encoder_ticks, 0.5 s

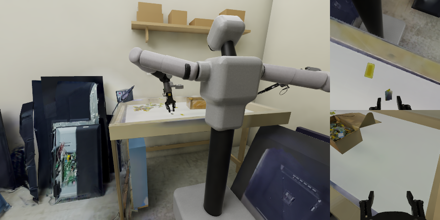R joints -75 47 84 -97 47 18 72, 257 -531 146, 71 39 -58, 48 -88 0, 70. L joints -118 57 133 -106 -17 -28 -74, 309 225 32, -24 -11 -96, -40 92 -1, 36. Camera -667 509 314, 94 -22 -27, -23 -97 0
1192,2584,3000,950,2582,2254,2864,70,702,2694,3558,837,1851,1724,1204,36

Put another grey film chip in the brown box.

1192,2584,3000,950,2582,2254,2864,70,734,2680,3562,833,1891,1710,1235,35
